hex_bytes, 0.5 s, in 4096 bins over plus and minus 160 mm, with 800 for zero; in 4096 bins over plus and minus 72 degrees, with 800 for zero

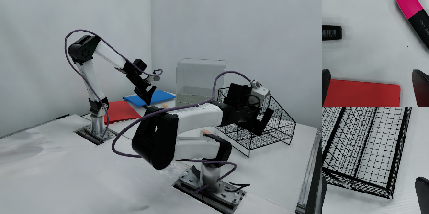R 345 355 737, 71 29 65, 63 17 -76, 90. L -87 421 1183, 52 76 38, 48 11 -87, 83. Camera 516, 0 37 93, 100 0 0

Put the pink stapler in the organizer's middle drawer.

80080080080080080000099CF0E7F15DF862B8548D
